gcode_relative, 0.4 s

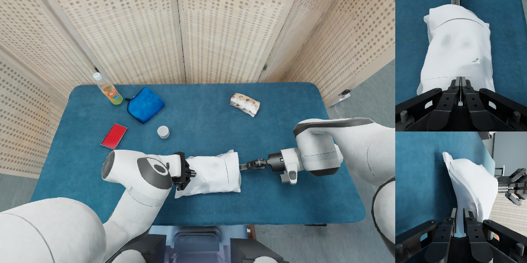R 391 -180 53, -10 91 -41, -5 41 91, 10. L 349 35 95, 8 -58 -81, -99 -12 -1, 1. Camera 246 3 756, 40 2 -92, 4 -100 -1

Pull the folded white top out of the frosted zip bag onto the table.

T1 G91 G1 X7.8 Y-54.8 Z-0.1 A0.1 B0.1 C-0.1 S0.4
T2 G91 G1 X0.0 Y0.0 Z0.0 A0.0 B0.0 C0.0 S0.0
